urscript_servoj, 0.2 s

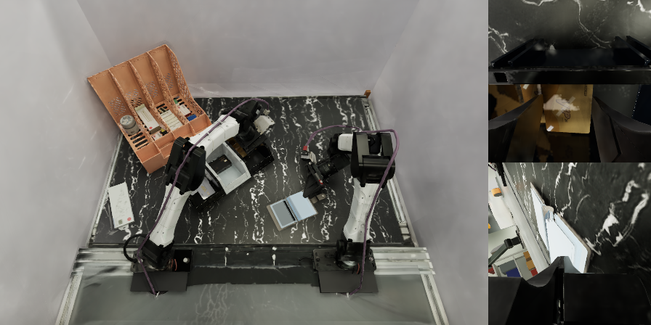R joints -4 126 72 -71 -51 -44, 239 -203 26, -30 80 -52, 23 -47 -85, 0. L joints -34 137 119 -50 3 21, 441 16 43, 28 -25 -93, -80 -59 -8, 53. Camera -182 10 962, 51 1 -86, 0 -100 -2
servoj([-0.0672, 2.1906, 1.2507, -1.2343, -0.8922, -0.7628]) # right
rq_move(255) # right
servoj([-0.5848, 2.3971, 2.0818, -0.8749, 0.0523, 0.3716]) # left
rq_move(108) # left

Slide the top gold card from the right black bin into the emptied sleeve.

servoj([-0.0677, 2.1848, 1.2405, -1.2202, -0.8848, -0.7603]) # right
servoj([-0.5832, 2.3859, 2.0720, -0.8617, 0.0515, 0.3732]) # left
rq_move(119) # left
